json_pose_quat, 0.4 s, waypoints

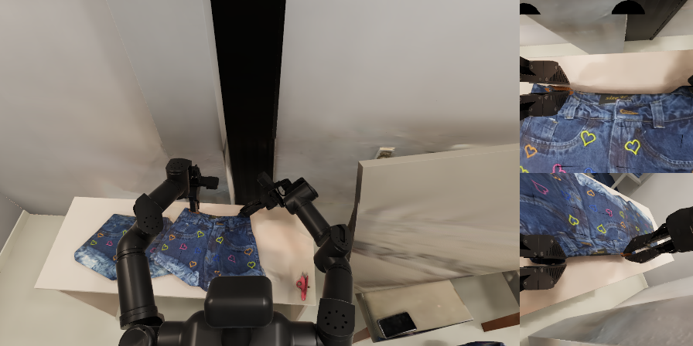R 555 8 51, -12 78 -61, 91 -16 -38, 9. L 572 223 57, -10 5 -99, -99 10 10, 11. Camera -81 -46 1304, 56 -1 -83, -1 -100 1
{"right": {"position": [0.555, 0.008, 0.051], "rotation": [0.394, -0.736, -0.516, -0.193], "gripper": 0.009}, "left": {"position": [0.572, 0.223, 0.057], "rotation": [0.020, 0.669, -0.741, -0.053], "gripper": 0.011}}

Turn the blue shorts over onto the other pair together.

{"right": {"position": [0.555, 0.008, 0.046], "rotation": [0.387, -0.732, -0.524, -0.199], "gripper": 0.000}, "left": {"position": [0.577, 0.230, 0.051], "rotation": [0.011, 0.674, -0.737, -0.051], "gripper": 0.000}}
